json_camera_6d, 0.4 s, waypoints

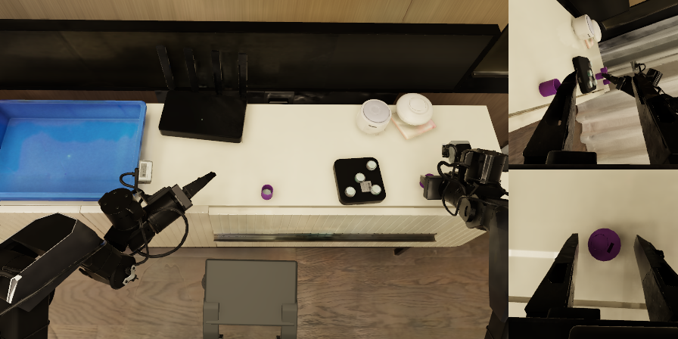R 417 20 903, -3 -25 97, 100 -2 3, 42. L -95 18 781, 74 -57 35, 30 -19 -94, 41. Camera 854, 2 -44 -90
{"right": {"position": [0.417, 0.020, 0.903], "rotation": [-0.010, -0.967, -0.253, 0.999, -0.017, 0.028], "gripper": 0.042}, "left": {"position": [-0.095, 0.018, 0.781], "rotation": [-0.603, -0.797, -0.033, 0.300, -0.188, -0.935], "gripper": 0.041}}

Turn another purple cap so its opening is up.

{"right": {"position": [0.415, 0.025, 0.913], "rotation": [-0.005, -0.969, -0.247, 1.000, -0.011, 0.024], "gripper": 0.035}, "left": {"position": [-0.095, 0.018, 0.781], "rotation": [-0.603, -0.797, -0.032, 0.300, -0.189, -0.935], "gripper": 0.042}}
